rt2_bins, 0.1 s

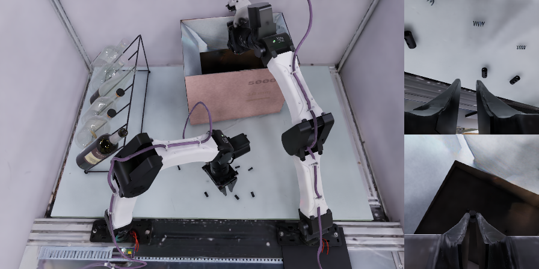R 558 -56 308, 75 49 -45, 55 -84 1, 8. L 138 -43 43, -8 -6 -100, 55 -84 1, 19. Camera -183 9 954, 51 3 -86, 2 -100 -3

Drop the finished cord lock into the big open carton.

0 136 128 123 128 126 124 246 128 124 126 127 129 130 195
